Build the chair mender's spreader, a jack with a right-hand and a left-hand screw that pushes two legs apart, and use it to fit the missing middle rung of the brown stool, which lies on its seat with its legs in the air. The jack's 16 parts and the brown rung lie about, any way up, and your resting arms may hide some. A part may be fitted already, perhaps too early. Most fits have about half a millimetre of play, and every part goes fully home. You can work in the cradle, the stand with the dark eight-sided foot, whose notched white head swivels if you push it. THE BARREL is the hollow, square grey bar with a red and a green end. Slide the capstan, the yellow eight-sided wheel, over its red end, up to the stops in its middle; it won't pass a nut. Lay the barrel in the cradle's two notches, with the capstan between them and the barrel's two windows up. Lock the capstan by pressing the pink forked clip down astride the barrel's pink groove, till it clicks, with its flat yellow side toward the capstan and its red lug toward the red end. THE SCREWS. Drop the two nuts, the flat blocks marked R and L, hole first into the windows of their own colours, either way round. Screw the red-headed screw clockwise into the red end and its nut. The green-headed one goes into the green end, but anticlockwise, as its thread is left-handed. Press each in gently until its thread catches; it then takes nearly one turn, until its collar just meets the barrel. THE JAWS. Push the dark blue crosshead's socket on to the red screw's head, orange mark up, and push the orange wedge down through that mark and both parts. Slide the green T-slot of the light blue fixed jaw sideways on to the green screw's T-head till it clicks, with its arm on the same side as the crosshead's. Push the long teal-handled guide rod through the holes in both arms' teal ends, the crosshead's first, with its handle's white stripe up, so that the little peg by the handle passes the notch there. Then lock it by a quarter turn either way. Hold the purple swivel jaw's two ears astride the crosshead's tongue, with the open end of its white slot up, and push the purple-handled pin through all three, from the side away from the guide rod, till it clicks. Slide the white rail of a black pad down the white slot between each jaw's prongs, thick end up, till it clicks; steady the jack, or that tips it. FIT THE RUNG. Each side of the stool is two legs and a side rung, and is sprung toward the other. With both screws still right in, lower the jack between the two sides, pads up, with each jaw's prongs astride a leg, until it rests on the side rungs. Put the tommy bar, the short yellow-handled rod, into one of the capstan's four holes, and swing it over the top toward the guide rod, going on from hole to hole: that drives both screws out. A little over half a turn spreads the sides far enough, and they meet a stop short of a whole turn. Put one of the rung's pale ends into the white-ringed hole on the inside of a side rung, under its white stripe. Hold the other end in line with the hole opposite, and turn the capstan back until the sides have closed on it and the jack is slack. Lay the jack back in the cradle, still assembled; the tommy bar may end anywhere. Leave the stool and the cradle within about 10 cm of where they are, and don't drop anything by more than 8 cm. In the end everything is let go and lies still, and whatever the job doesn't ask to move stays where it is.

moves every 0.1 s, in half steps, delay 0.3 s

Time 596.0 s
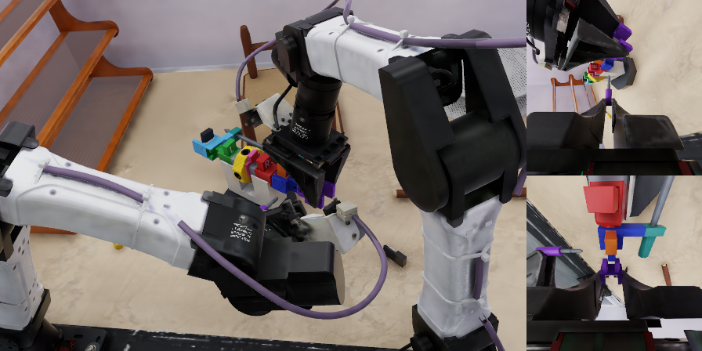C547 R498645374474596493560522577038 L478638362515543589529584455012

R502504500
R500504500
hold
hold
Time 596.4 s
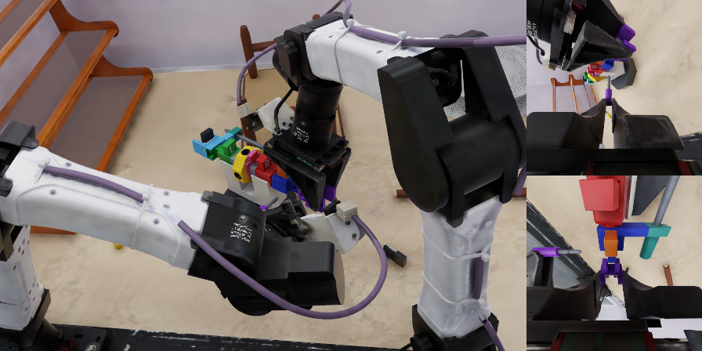C547 R498646373474596492560523577038 L478638362515543589529584455012

hold
hold
R500502500500500500490
R500502502
R499502504502500502490
R499502504
R499502504
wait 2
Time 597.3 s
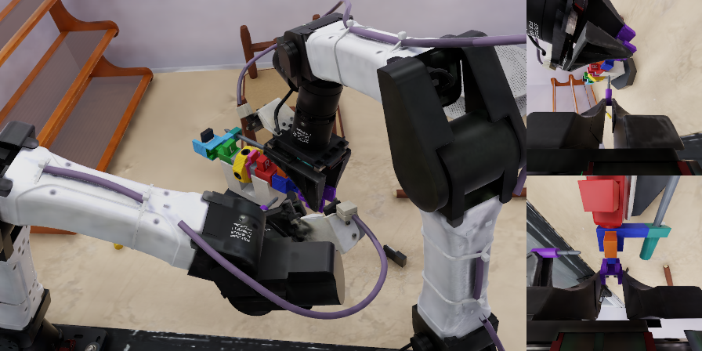C547 R498647373474596492560523577038 L478638362515543589529584455012

hold
hold
hold
hold
R502498500
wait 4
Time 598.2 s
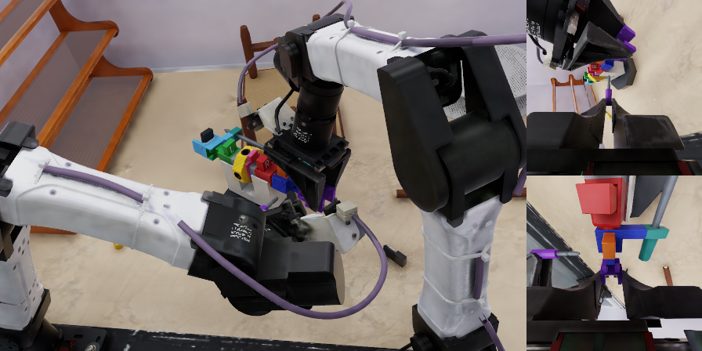C547 R498647374473596493560523576038 L478638362515543589529584455012

hold
R498498502
R496498501
R495498503
R493498505
R491496506
R491496506
R488496508
R488496510
R488498510
R490500508
R490500508
R491500506
R491500506
R493502507
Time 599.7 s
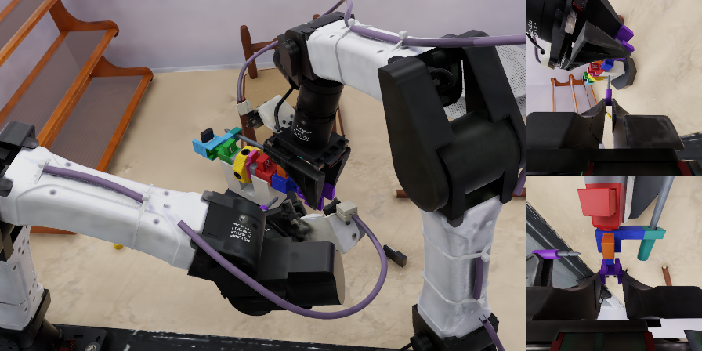C547 R498646374473596493560522576038 L478638362515543589529584455012

R493502503
hold
hold
hold
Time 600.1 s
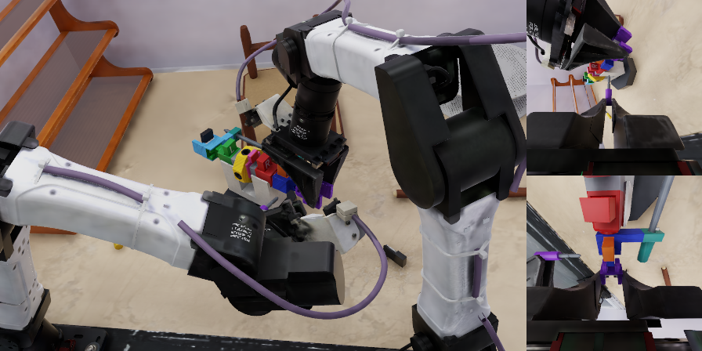C547 R497646375473596493560523576038 L478638362515543589529584455012

R498500502
R495500503
R495500507
R495502507
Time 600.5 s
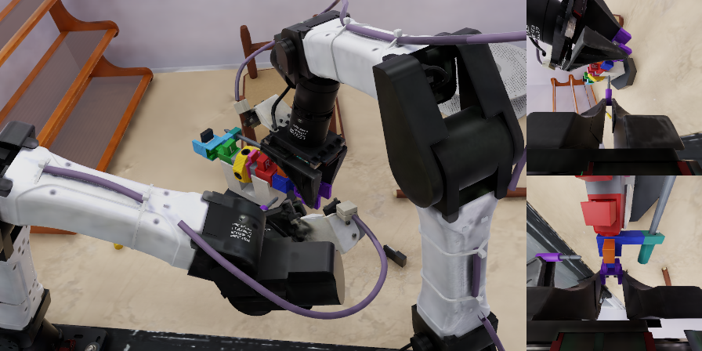C547 R497647375473596492560523576038 L478638362515543589529584455012

R495502507
R495502505
R495502507
R495502507
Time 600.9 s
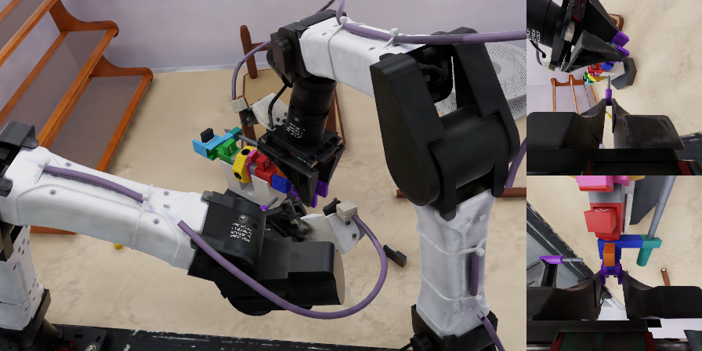C547 R496646376473596493560523576038 L478638362515543589529584455012

R499502506
hold
hold
hold
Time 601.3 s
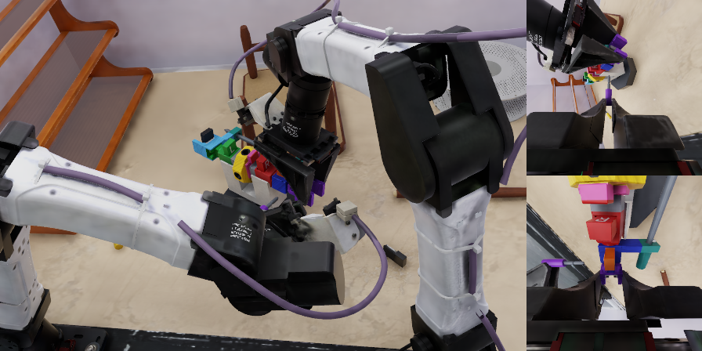C547 R494647377473596492560523576038 L478638362515543589529584455012

L507500505499500504490
R499500504 L512502512499498506490
L516502515499498508490
L518506515498496510490
L513518517500498512490
L511528516499498514490
